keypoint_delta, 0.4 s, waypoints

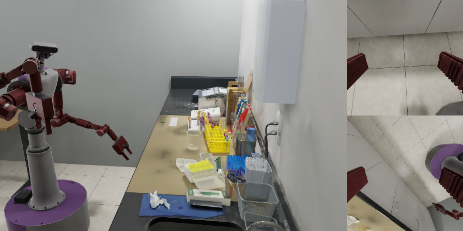R -588 530 1278, 1 100 0, -73 1 68, 92. L -364 1160 2224, 58 81 -6, -14 2 -99, 92. Base. Head -42 33. Camera 762, 0 34 94, 100 0 0

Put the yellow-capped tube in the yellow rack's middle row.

L500500500500500500499500500 B520501520
